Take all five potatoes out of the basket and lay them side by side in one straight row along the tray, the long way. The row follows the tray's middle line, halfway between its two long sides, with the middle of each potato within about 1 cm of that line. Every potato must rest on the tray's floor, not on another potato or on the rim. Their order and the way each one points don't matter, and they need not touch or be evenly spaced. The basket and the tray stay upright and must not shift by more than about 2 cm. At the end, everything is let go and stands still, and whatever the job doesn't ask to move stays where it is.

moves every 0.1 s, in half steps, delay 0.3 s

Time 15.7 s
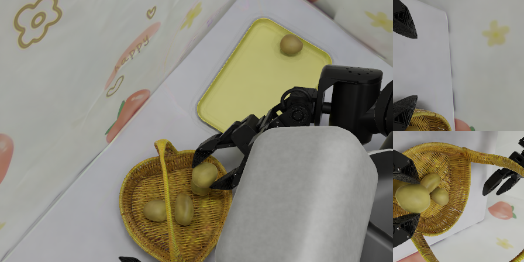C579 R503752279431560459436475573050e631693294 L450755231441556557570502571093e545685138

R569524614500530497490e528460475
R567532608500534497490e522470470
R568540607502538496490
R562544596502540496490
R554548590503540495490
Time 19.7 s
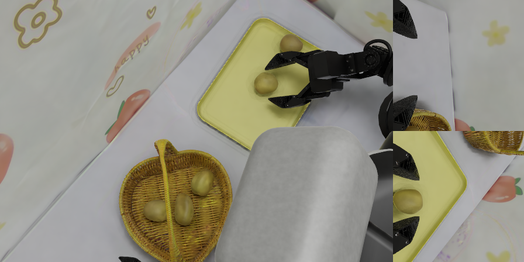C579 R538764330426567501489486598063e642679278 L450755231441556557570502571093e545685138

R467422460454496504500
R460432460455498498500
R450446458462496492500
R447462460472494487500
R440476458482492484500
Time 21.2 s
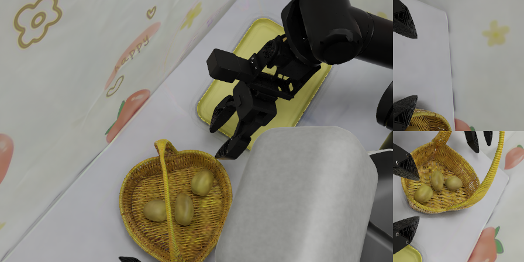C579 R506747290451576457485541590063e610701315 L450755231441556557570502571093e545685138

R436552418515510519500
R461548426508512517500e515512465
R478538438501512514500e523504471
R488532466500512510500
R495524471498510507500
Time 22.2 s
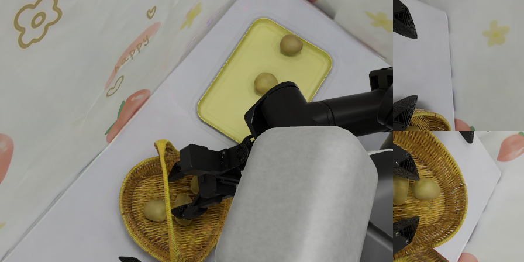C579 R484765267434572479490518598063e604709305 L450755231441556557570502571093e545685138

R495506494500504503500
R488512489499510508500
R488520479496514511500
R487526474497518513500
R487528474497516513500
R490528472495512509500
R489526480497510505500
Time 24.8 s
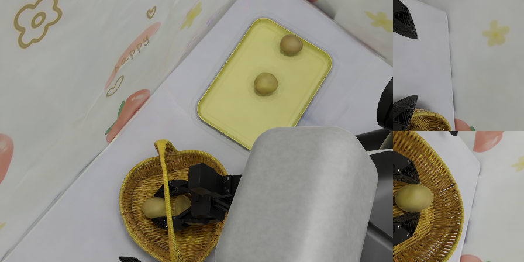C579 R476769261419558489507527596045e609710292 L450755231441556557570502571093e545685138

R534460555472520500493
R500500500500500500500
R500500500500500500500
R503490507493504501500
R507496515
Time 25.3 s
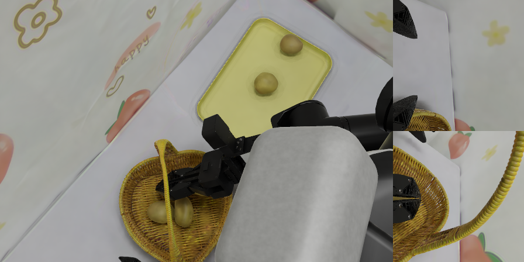C579 R478759270416552483514551585000e616706295 L450755231441556557570502571093e545685138

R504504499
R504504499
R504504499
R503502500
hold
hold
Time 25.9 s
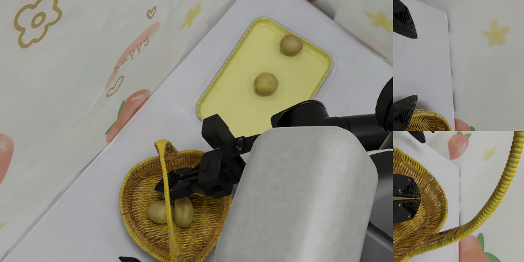C579 R478759270416551483514552584000e616706295 L450755231441556557570502571093e545685138

R503504497503496497540
R505504493507492497540
R505502491514486499540
R509504485517482499540
R514506479523474497529
R516506475527470496517
R511504478526472497506
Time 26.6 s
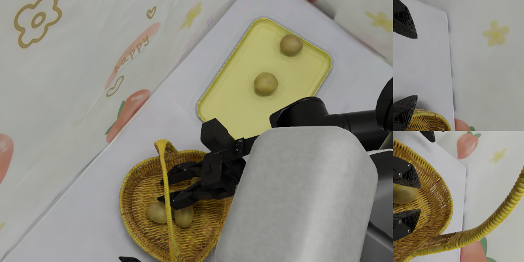C579 R480761269418554480509546588043e615705298 L450755231441556557570502571093e545685138

R511504478523474500500
R506502485517480499500
R504502486512486498500
R498496494507494502500
R497496497
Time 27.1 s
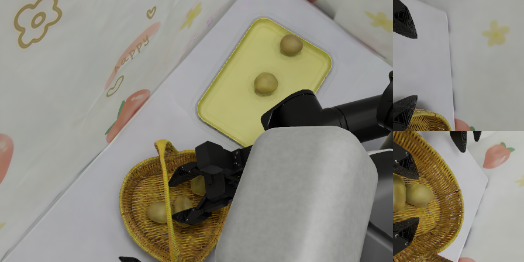C579 R485764264426562475488525596066e612705306 L450755231441556557570502571093e545685138

hold
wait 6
R493512495
R484526490
R480536485
R479538484
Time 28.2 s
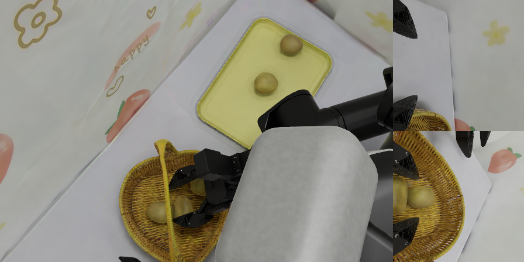C579 R485764262427563474484521596066e609705308 L450755231441556557570502571093e545685138

R482534487
R485528491
R489520493
R493516495
R497510497499500498460
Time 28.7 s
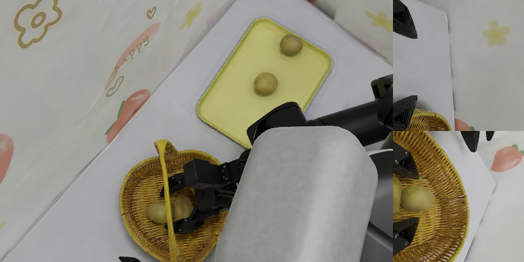C579 R480772259427563474484521596066e605709304 L450755231441556557570502571093e545685138

R499504498499500498460
R499502498500500500460
R498500501500500500460
R500500500500500500460
R500500500500500500460
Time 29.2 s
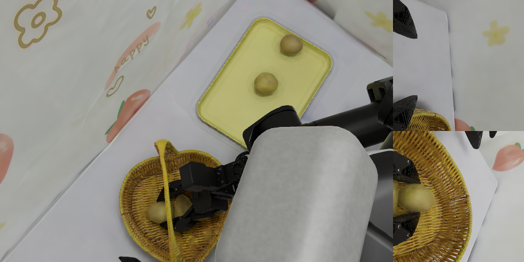C579 R479774258427564474484521596047e603710303 L450755231441556557570502571093e545685138

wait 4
R501490502
R501478504
R502468509497502500490
R506466513496504498490
R512462521496508495490
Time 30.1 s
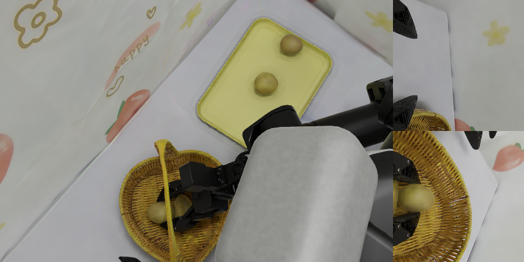C579 R479773259428564474484521596047e603710303 L450755231441556557570502571093e545685138

R514456527495512494490
R524448542492518493490
R534446558492522491490
R552452571495528491490
R563454578499532493490e572466465
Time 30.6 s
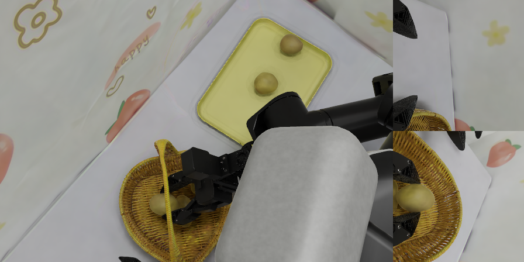C579 R481763263428566476492526596047e607708303 L450755231441556557570502571093e545685138

R581472578502536490490e588450460
R587478582505538493490
R589500575505536493490
R585516570505534493490
R580532564506534495490
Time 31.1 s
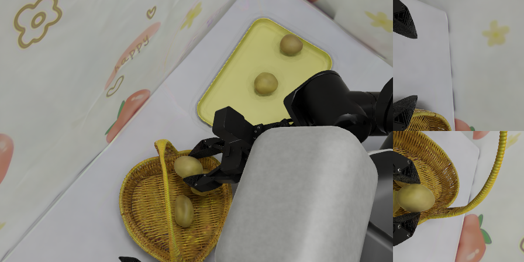C579 R496752283429570496521527594047e623700297 L450755231441556557570502571093e545685138

R573542562506536495490
R567564551506536495490
R559572550510536497490
R545574528507530499490
R532568518506524501490
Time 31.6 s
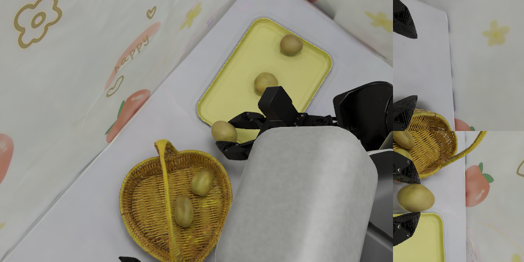C579 R514757302433571524552520583047e638685286 L450755231441556557570502571093e545685138

R519554508502514499490
R508540504502506499490
R501516504
R502506499
hold
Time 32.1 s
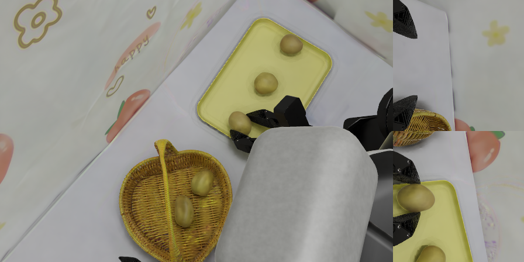C579 R523772310441569542569516571047e638686274 L450755231441556557570502571093e545685138

hold
R500506497
R503512497
R503510497500500500514
R500504500500500500514
R499500498500500500512
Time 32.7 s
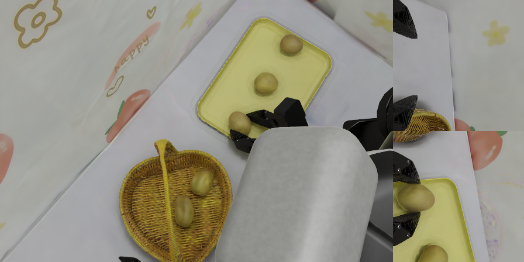C579 R523775310441568543569515571047e637687273 L450755231441556557570502571093e545685138

R500502500500500500506
hold
hold
hold
hold
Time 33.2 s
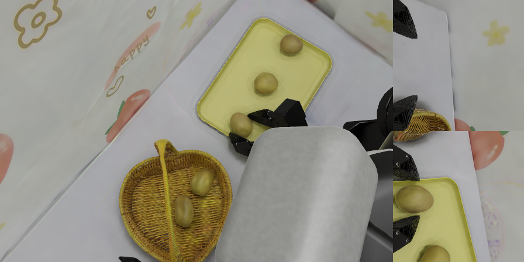C579 R523775310441568543569515571060e637687273 L450755231441556557570502571093e545685138

R504488499
R507474497
R508456491499490498500
R509446485497482497500
R496442480497472497500
R486446470495466497500
R468448464495460497527
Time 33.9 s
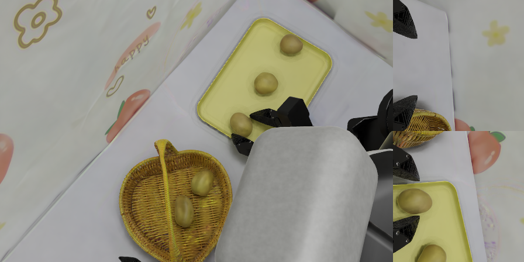C579 R524769308439569539566515574060e639683276 L450755231441556557570502571093e545685138

R457450453496456495527
R438452445499456498520
R427458438498458501508
R429474431500460503500
R434486430503462503500
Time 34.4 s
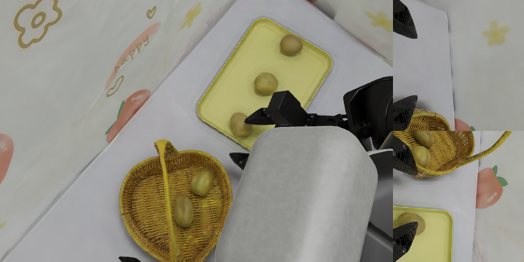C579 R518758297434574513538517591082e640680294 L450755231441556557570502571093e545685138

R443504426501462502500
R445516426502464499500
R456530436505468496500
R458532441503472497500
R470532457503480495500
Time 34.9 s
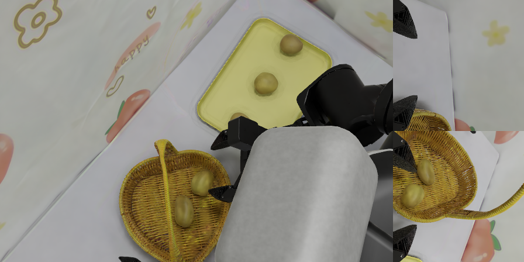C579 R503756278435575489503517598087e624695305 L450755231441556557570502571093e545685138

R478526469502486496500
R487514484502494499500
R497506497
hold
hold
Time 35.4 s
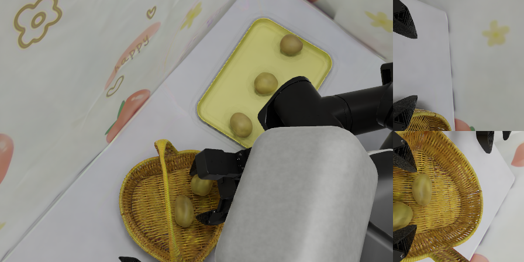C579 R496764267441578479485515598087e608706307 L450755231441556557570502571093e545685138

hold
R497510493500496497500
R490518485502494496500
R485526479502492496500
R486532473502490496500
R487532477502492496500
R486528480502494496500
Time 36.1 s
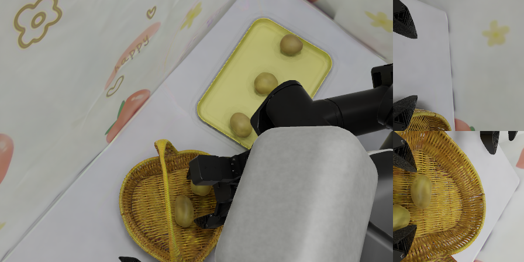C579 R494767264443579478482514597087e605708307 L450755231441556557570502571093e545685138

R487524487
R490520490
R495516494
R496512495
R497504497500498500460
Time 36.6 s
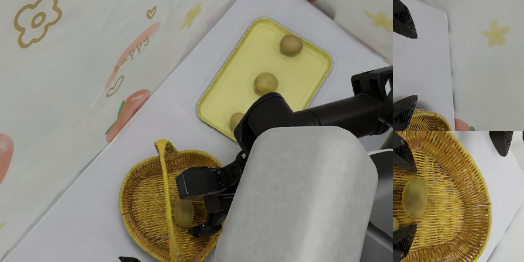C579 R491774260447581477478513597087e598711306 L450755231441556557570502571093e545685138

R499500498500498500460
R499500498500500500460
R500500500500500500460
R500500500500500500460
R502500499500500500460
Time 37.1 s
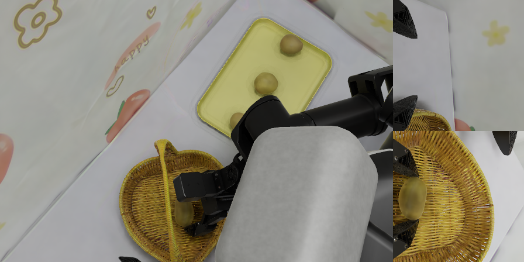C579 R490776259447581476477513597071e596711306 L450755231441556557570502571093e545685138

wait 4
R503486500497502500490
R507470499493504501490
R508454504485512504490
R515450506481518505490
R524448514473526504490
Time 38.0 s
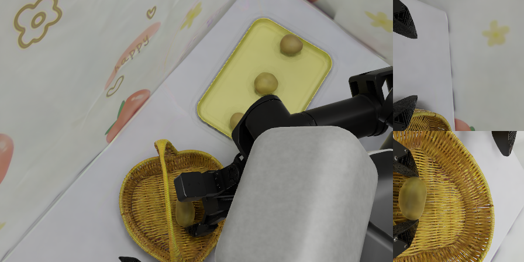C579 R491774259447581476478515596071e598711305 L450755231441556557570502571093e545685138

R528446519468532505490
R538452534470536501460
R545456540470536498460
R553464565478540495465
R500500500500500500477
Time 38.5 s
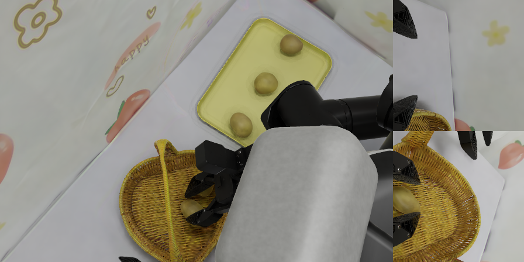C579 R495760261437572470497536593041e613706301 L450755231441556557570502571093e545685138

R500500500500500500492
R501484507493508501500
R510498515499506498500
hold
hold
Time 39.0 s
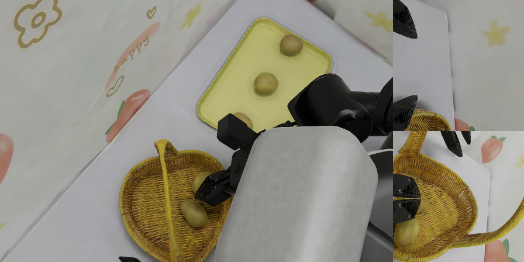C579 R500754267433569472512547587000e623700297 L450755231441556557570502571093e545685138

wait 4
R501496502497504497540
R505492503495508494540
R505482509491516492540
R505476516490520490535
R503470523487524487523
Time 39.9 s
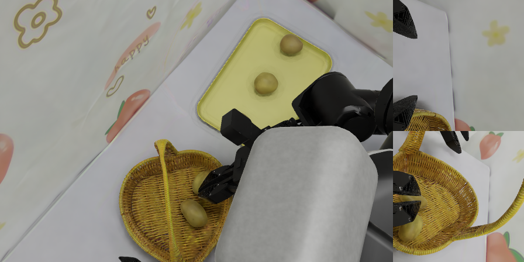C579 R501754268433570473516548586016e624699295 L450755231441556557570502571093e545685138

R503468526486526486513
R501466530487528484505
R499468531486528483500
R496476524489524486500
R495490519493520488500
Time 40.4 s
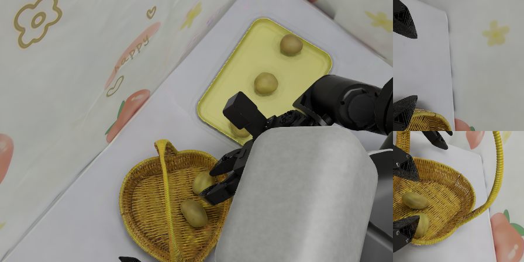C579 R504747272438575478539554575060e623702287 L450755231441556557570502571093e545685138

R490508500494510489500
R486524488494504489500
R475538469488494494500
R464546452483484501500
R470552453487484497500e460520527
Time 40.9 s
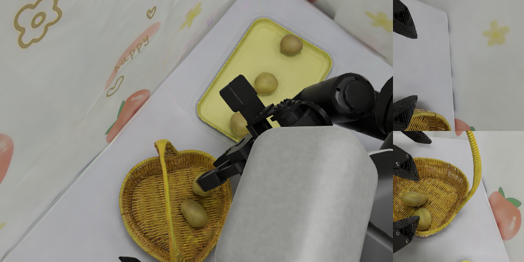C579 R503745276445582483558552562060e617706285 L450755231441556557570502571093e545685138

R476554455495488491500e458520521
R488546463502492490500
R494536474508496491500
R496518485505498493500
R495504491
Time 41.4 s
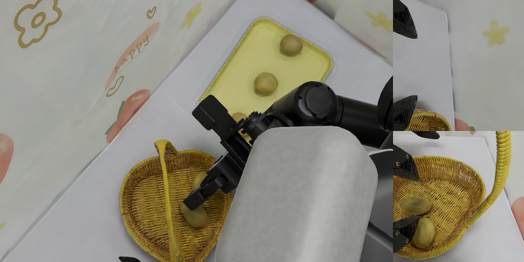C579 R497757266451582471554555563060e608711288 L450755231441556557570502571093e545685138

hold
hold
hold
R497510493505500496500
R497520487509500492500
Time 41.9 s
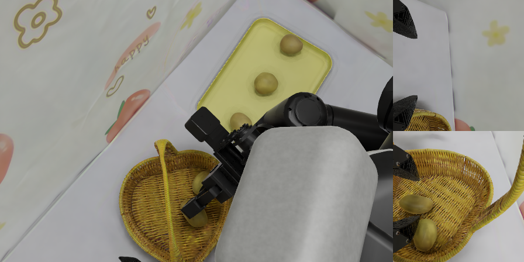C579 R497761263455585473556551566060e605712286 L450755231441556557570502571093e545685138

R499528480511502488500
R504536479513506487500e485506491
R504534479513504487500e487504503
R509532482513500487500
R501528489511500491500
R501528492509500492500
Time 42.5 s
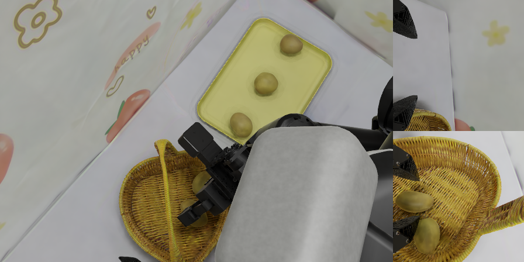C579 R497768261462591483562539568060e602714283 L450755231441556557570502571093e545685138

R500522497506500495500e490504516
R499514496e493502526
R499508498502498499460
R500504500502500499460
R500502500500500500460
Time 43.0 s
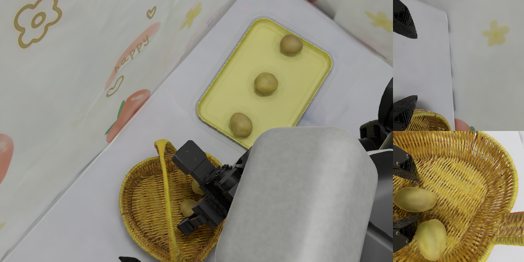C579 R497774258468594490565529570060e599715283 L450755231441556557570502571093e545685138

R500500500500500500460
R500500500500500500460
R500500500500500500460
hold
hold
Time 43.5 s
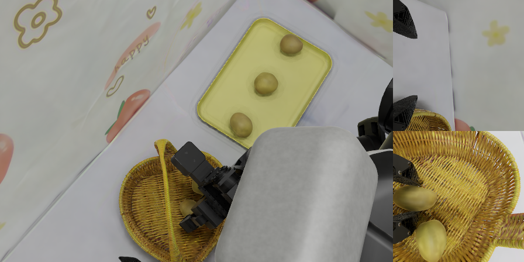C579 R497775258469594490565529571043e598715284 L450755231441556557570502571093e545685138

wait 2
R503486500497500503490
R503470500493502503490
R499460506482504509490
R496456511474506513490e531486539
R501454527470512514490e542480546
R499450531467514516490
R508456548473516511490
